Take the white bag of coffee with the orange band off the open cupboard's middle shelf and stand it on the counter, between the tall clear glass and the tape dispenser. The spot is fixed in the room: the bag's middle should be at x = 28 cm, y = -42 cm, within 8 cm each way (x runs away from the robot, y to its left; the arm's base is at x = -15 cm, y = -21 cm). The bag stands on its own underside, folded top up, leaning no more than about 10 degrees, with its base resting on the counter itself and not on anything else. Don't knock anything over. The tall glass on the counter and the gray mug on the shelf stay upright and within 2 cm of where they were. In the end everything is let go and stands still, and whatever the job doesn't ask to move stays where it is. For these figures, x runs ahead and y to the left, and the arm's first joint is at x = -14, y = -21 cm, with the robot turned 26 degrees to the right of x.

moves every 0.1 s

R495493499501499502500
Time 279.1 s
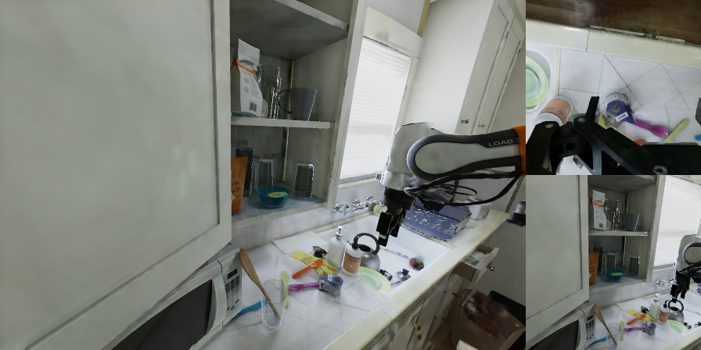C515 R600586369499600496421496439088e659500269

R491486498503498503500
R482472496505497506500
R475459494507496509500
R466443492509495513500
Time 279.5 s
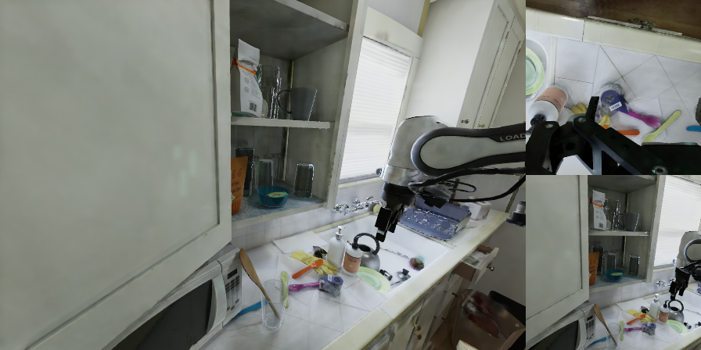C515 R595581369495600500423496437088e662501267

R461433490511494515500
R459427489511493516500
R458425489511493517500
R459425491511493516500
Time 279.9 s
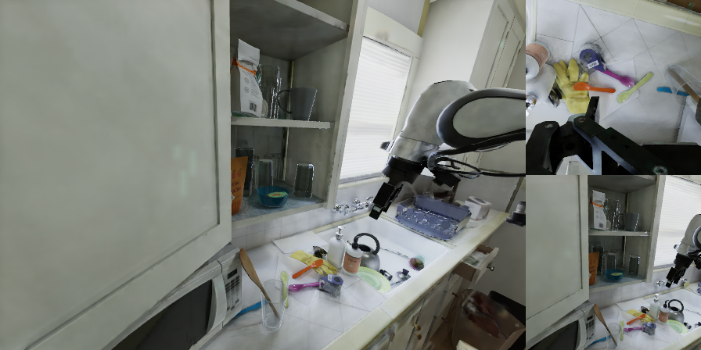C515 R583561366479597511428492431088e668504262

R459426493511493516500
R458426495511493516500
R458427496511492516500
R458427497510492515500
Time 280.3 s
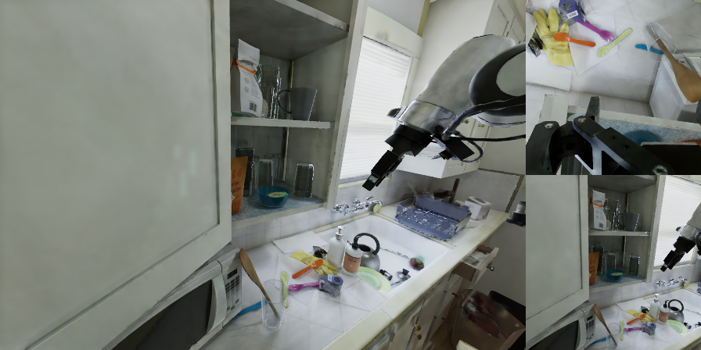C515 R571539365463591521434490426088e671506261

R458427498510492515500
R457426500510492514500
R456426502511492514500
R454427504511492514500
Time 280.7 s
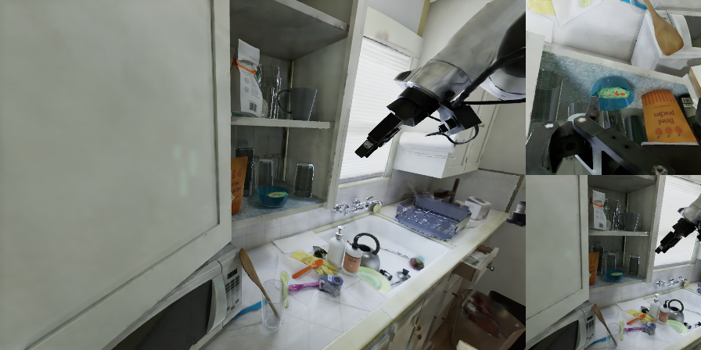C515 R560518364448581528440489420088e672506264

R453428506510492514500
R451429507510491514500
R451429509510491514500
R449429510511491514500
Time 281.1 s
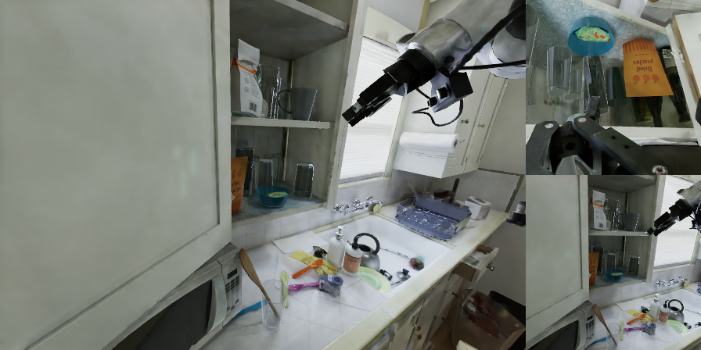C515 R547498364435569532448490415088e669503269

R448430511511492513500
R446431513511492513500
R444432515511492514500
R440435517511491514500
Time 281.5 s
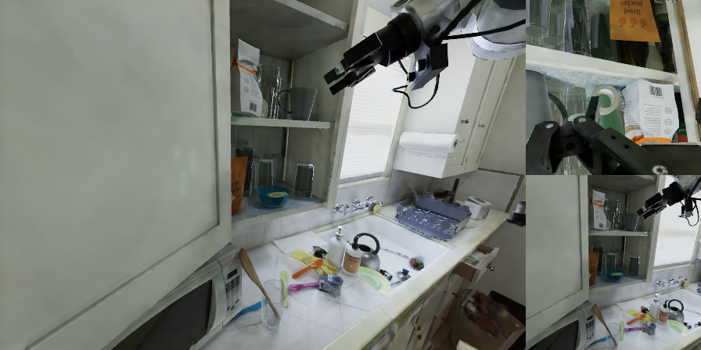C515 R533479367424554535455493411088e663499276

R438437519511491514500
R434442523511492513500
R431446525511492513500
R438459524509494509500
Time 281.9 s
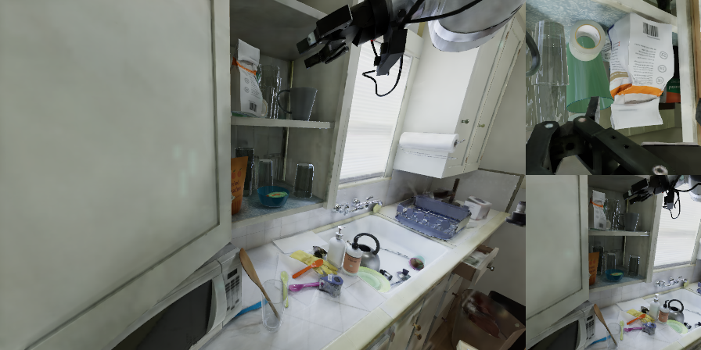C515 R516464371415540534462497407088e652496284

R449470521506496506500
R460478517504497504500
R470481513503498503500
R479483510502498502500
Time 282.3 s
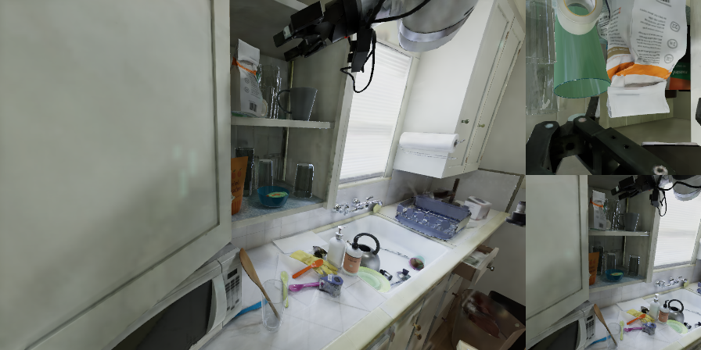C515 R505460375413536533464499407088e642495290

R483486509
R485488507
R485491506
R485493506
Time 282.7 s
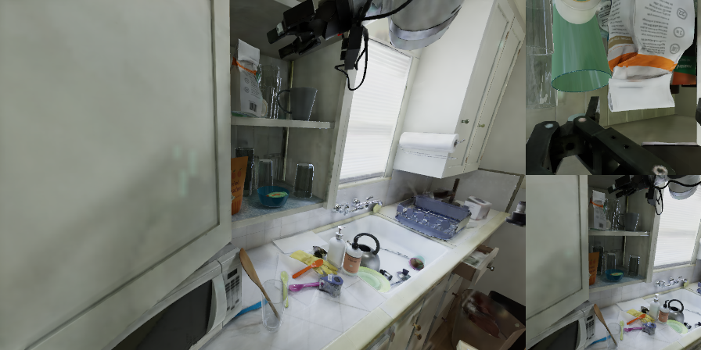C515 R501458377413535534464499407088e639495292

R486494506
R486494506
R489494504
R492494503
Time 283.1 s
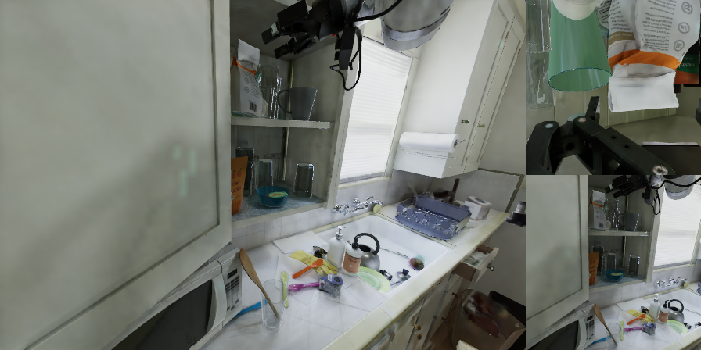C515 R499458378413535534464499407088e636495293

R494494502
R496495501
R496495501
R497496501
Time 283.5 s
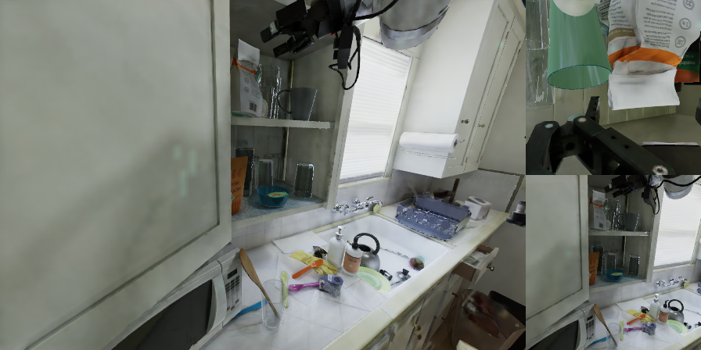C515 R498457378412534534464499407088e635495294

R497497501
R498499500
hold
hold
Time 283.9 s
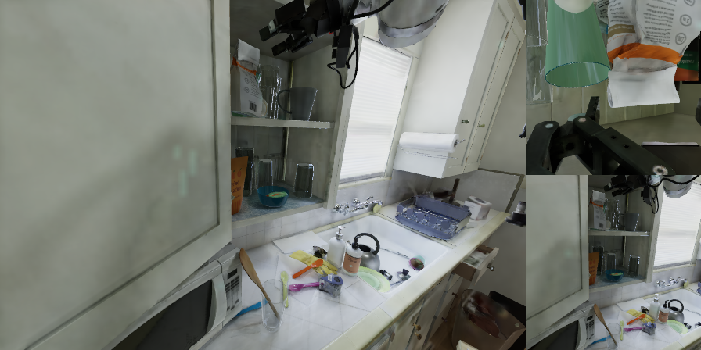C515 R497456378412534533465500406088e634495294

hold
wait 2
R495502501501500500500
R490504502503499499500
R485506503503499499500
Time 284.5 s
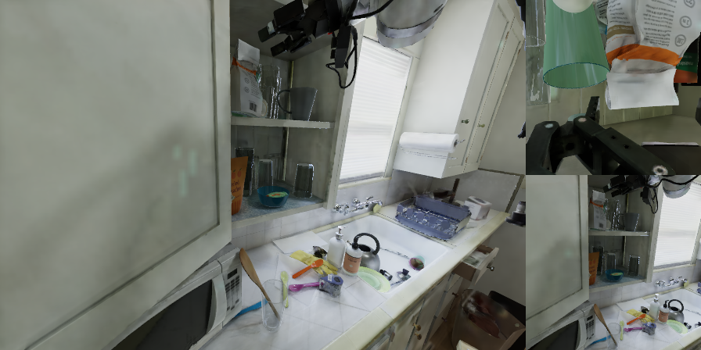C515 R497457378412535532466500406088e633495294

R481506505503499499500
R479506507
R477505509
R476504508
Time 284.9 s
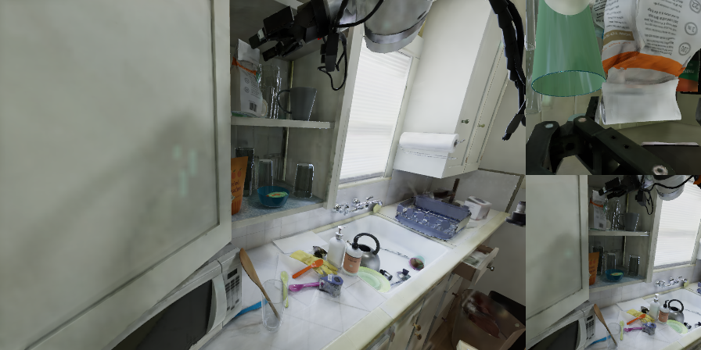C515 R491460379412537531467503405088e629496296

R476503507
R481501505501501502500
R483499505501501503500
R485498505501501503500
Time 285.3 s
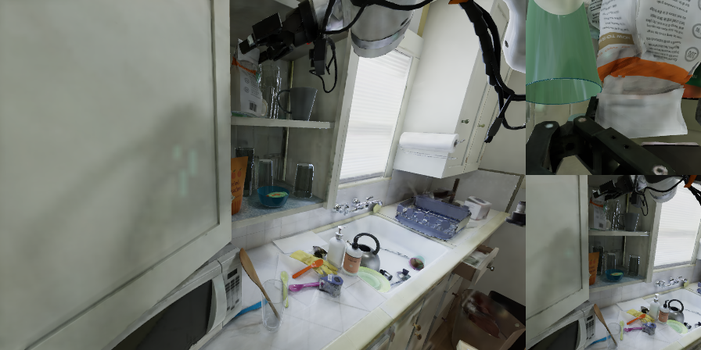C515 R485462380412537531468503405088e625497298

R487498505501501503500
R488498504501501503500
R488498505501502503500
R489498506501502503500
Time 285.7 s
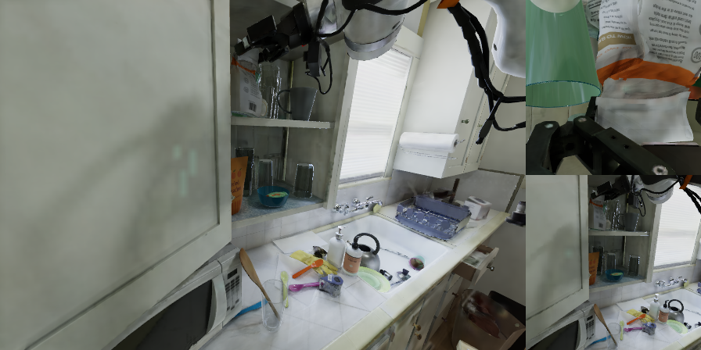C515 R483463381412537531468503405088e622497299

R489499506501501503500
R491498506501501503500
R494497505501501502500
R496496504501502502500
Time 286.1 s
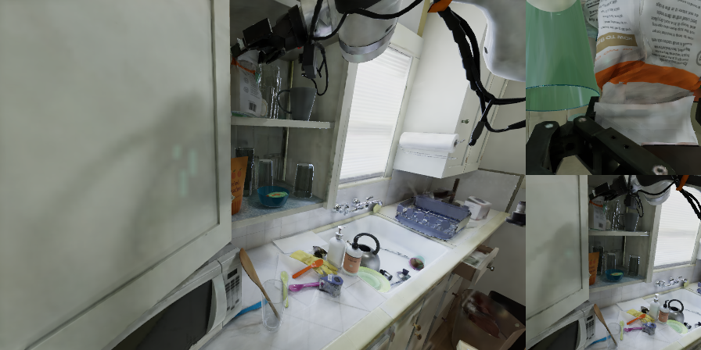C515 R481464382412536531468503405088e620498300

R498495504501502502500
R499496503
R499496503
R499497503
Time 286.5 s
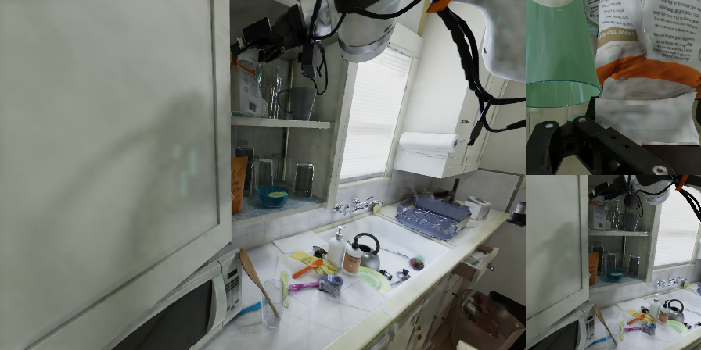C515 R480463382412535531468503405088e620498300

R499499502
hold
hold
hold
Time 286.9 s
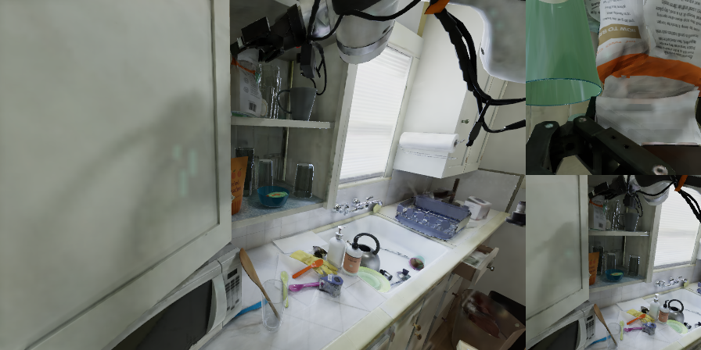C515 R480462382412534532467503406088e620498300

hold
R502501501
R502501501
R502501501
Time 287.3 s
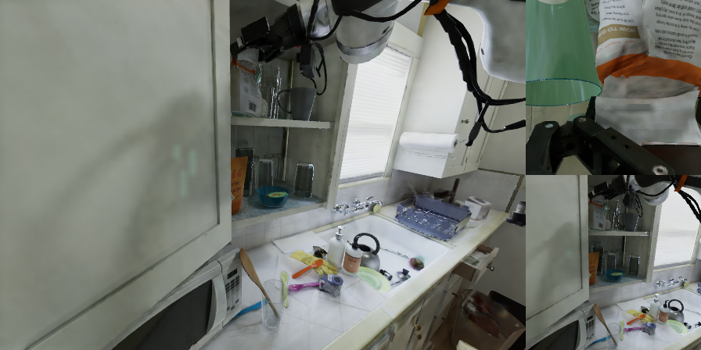C515 R480462382412534533466503406088e620498300

hold
hold
hold
hold
hold
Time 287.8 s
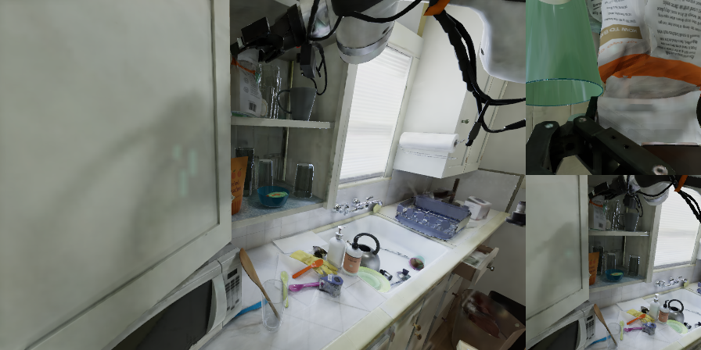C515 R480462383412534533466503406088e620498300

R501501499500499500460
R501501499500500500460
R501501499500500500460
R500501499500499500460
